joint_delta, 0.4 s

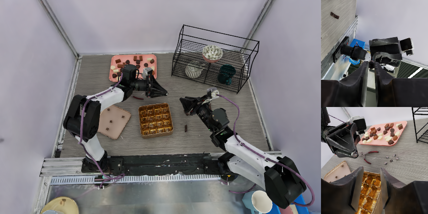R joints 33 55 17 40 0 27, 279 -102 215, 84 55 4, 50 -74 -45, 30. L joints -23 103 62 14 61 -79, 321 -4 205, 7 -97 -22, 24 -19 95, 12. Camera -133 0 939, 45 2 -89, 2 -100 -1

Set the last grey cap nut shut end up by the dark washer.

R499500475612496527501 L463583574606586304488
